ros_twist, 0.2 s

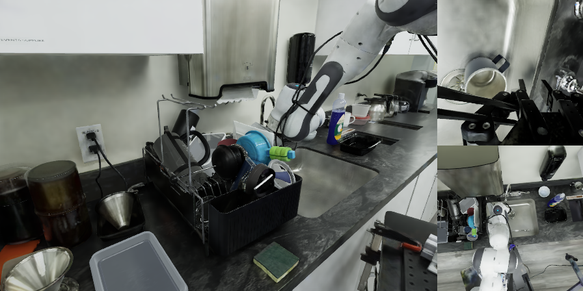R 649 -306 44, 40 -13 -91, 90 -11 41, 29. Camera 246 554 446, 55 -76 -35, -81 -59 -1

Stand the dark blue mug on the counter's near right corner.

twist: {linear: {x: -0.151, y: -0.043, z: -0.118}, angular: {x: -0.13, y: 0.81, z: -0.04}}
gripper: {position: 0.040}
